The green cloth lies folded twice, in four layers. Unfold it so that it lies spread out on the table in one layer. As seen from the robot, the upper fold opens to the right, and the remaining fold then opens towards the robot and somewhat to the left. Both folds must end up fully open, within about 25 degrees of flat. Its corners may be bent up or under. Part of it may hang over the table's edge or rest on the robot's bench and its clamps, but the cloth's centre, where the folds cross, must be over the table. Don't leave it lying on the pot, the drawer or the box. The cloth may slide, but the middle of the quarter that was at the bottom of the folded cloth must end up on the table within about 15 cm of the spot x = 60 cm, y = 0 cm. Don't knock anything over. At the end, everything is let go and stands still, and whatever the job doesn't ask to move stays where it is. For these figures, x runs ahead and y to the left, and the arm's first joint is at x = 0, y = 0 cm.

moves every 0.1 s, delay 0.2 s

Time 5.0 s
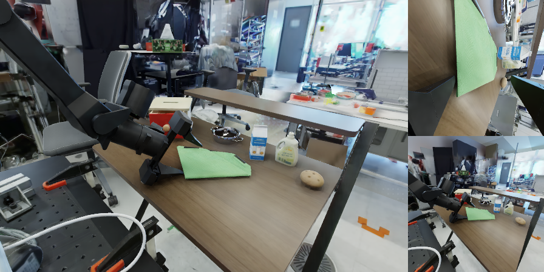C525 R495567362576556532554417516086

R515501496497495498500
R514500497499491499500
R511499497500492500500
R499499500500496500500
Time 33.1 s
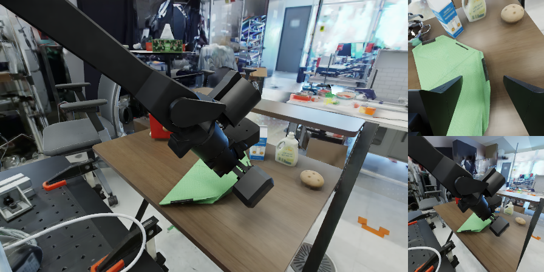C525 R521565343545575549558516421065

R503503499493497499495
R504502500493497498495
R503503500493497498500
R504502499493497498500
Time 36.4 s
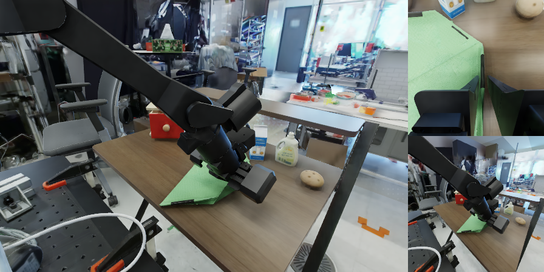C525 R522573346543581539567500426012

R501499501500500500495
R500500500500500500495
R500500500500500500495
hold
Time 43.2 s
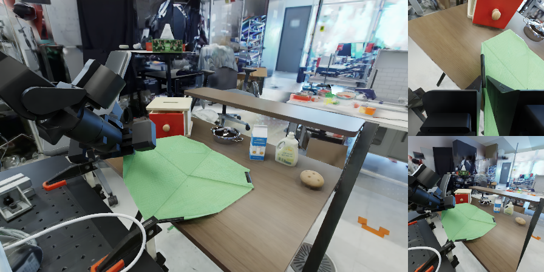C525 R456563361518571568597478497005

R499505501498499503500
R499505501498499503500
R499505501499499503500
R499505501498499503500
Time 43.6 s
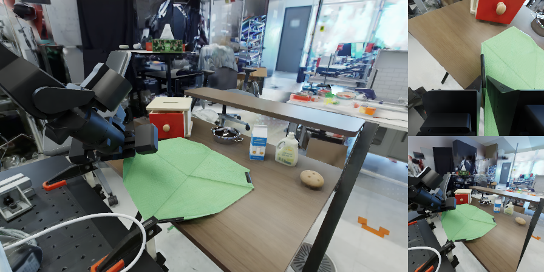C525 R456565361514574566598482499005

R500505500498500503500
R500505500498500502500
R499504501499499502500
R499505501498499503500
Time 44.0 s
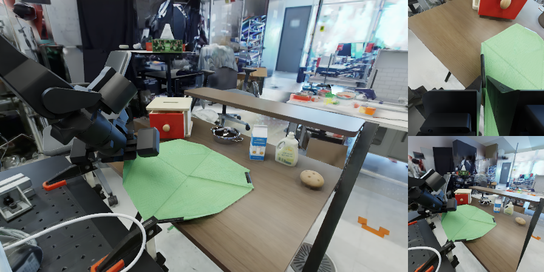C525 R456567361511576564599485500005

R500505501498499503500
R499505501498499503500
R499503501
hold
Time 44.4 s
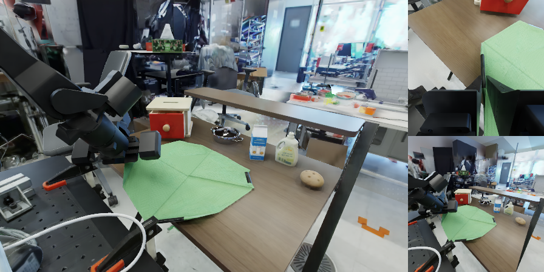C525 R455569361508578562599489501005

hold
hold
hold
R500502500500500500514
R500504500500500500513
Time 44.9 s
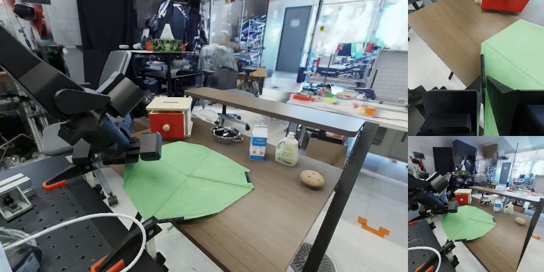C525 R455569361507578562599489502005

R500499498500500500524
R499495495500500500514
R498483489500500500521
R497473484500500500511
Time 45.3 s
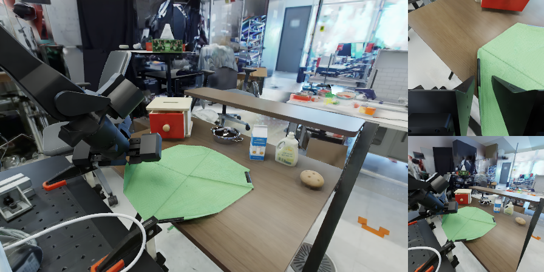C525 R455568360507578562599490501038

R500473487500504501510
R503478493500509502500
R505474493500514503506
R506467492501518503506
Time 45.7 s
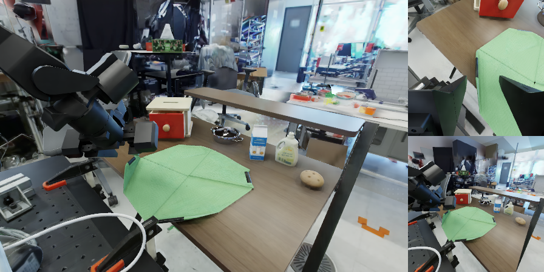C525 R456557356511578561599491494050

R505465490502519503509
R504465489502519503506
R503465487503519504509
R503464486504519503505
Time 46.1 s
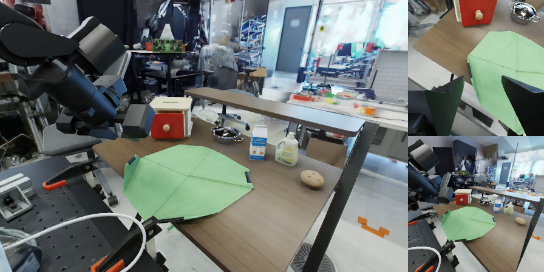C525 R457545353522578559596495472061

R501472487503516503506
R500477489503512502500
R500488493501506501500
R500495498
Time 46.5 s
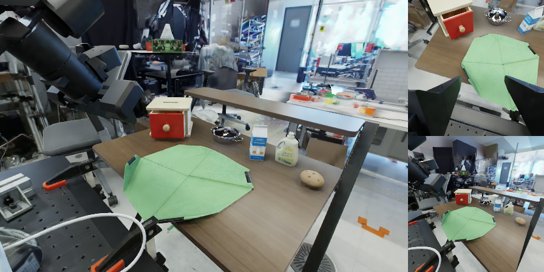C525 R458534348532576556587500451067

hold
hold
hold
hold
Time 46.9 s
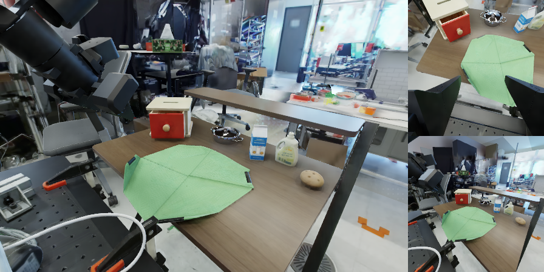C525 R458532347533576556586500449067

hold
hold
hold
hold
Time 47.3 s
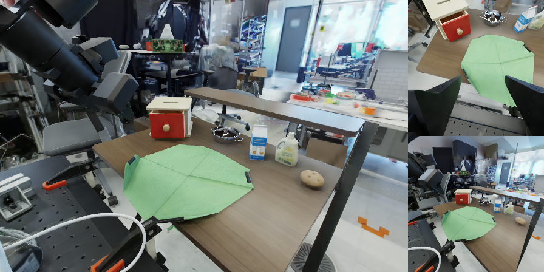C525 R458532347533576556586500449067

hold
hold
hold
hold
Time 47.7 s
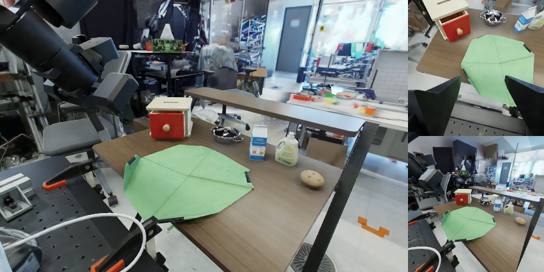C525 R458532347533576556586500449067

hold
hold
hold
hold
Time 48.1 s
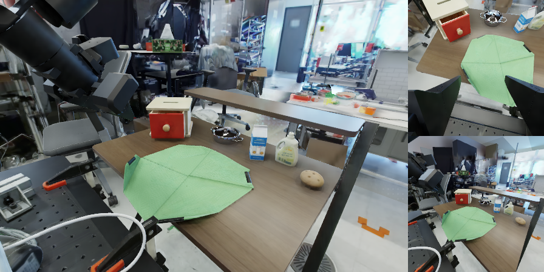C525 R458532347533576556586500449067

done
